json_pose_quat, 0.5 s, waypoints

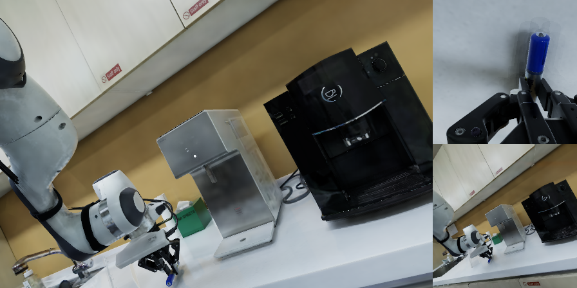R 614 235 22, 30 12 -95, -35 94 0, 18. Camera 31 -296 272, 93 36 3, 33 -82 -46
{"arm": {"position": [0.614, 0.235, 0.022], "rotation": [0.161, -0.176, 0.971, 0.030], "gripper": 0.018}}

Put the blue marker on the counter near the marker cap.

{"arm": {"position": [0.622, 0.239, 0.015], "rotation": [0.169, -0.177, 0.969, 0.032], "gripper": 0.000}}
